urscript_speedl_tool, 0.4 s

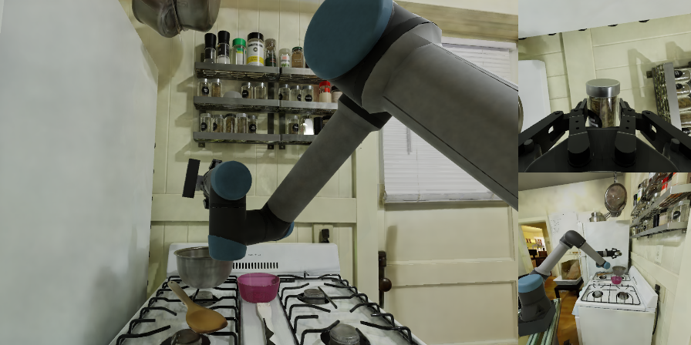R -148 -31 775, -34 0 94, 13 -99 5, 41. Camera 277, 0 -9 100, 100 -1 0

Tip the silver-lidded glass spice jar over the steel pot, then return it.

speedl(in_tool([0.000, 0.000, 0.000, 0.00, 0.00, 0.02]), a=5)
rq_move(254)
